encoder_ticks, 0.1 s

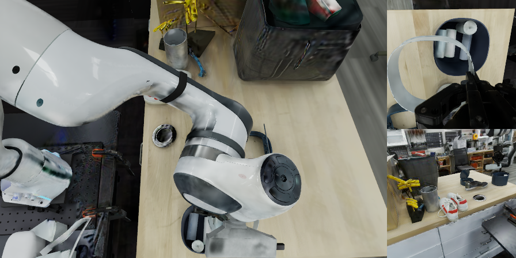R joints 11 20 -30 -111 8 114 -110, 527 -164 183, -22 3 -98, -97 6 22, 3. Camera 481 -261 845, 2 46 -89, 100 -6 -1
2172,2270,1710,790,2138,3345,796,3

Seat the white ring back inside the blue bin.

2171,2177,1684,656,2075,3377,787,0
